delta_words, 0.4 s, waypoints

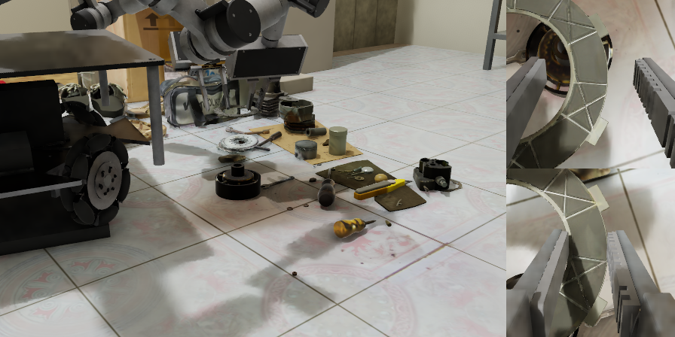R 3 300 1179, -18 87 46, 94 1 35, 18. L -81 295 1157, 20 82 -53, -94 0 -35, 41. Camera 484, 0 36 93, 100 0 0

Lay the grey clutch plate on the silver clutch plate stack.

R close 18 L right 2 down 5 near 3 tipaway 0 close 9
